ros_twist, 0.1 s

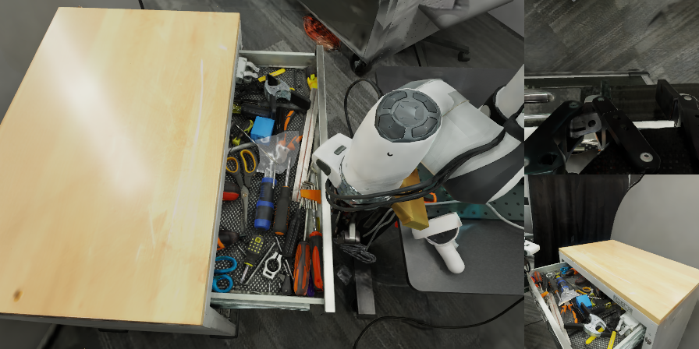R 343 221 -84, 4 3 -100, -2 100 3, 44. Camera 475 449 559, 4 -45 -89, -100 -8 0

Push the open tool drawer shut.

twist: {linear: {x: 0.073, y: 0.002, z: -0.003}, angular: {x: 0.00, y: 0.00, z: 0.00}}
gripper: {position: 0.044}
